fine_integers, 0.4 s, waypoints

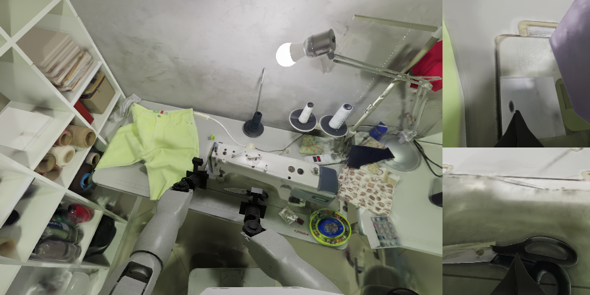R 452 -83 49, 81 -16 -57, -20 -98 0, 0. L 578 133 16, 65 -40 -64, -36 -91 20, 0. Base. Head 0 60. Camera 161 59 990, 50 0 -87, -1 -100 0
45184,-8319,4886,26896,-2708,14151,0,57761,13308,1636,25523,-3664,11016,0,0,0,0,2,10478

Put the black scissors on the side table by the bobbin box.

45186,-8312,4892,26900,-2708,14129,0,58166,14105,1636,25618,-3644,10934,0,0,0,0,1,10476
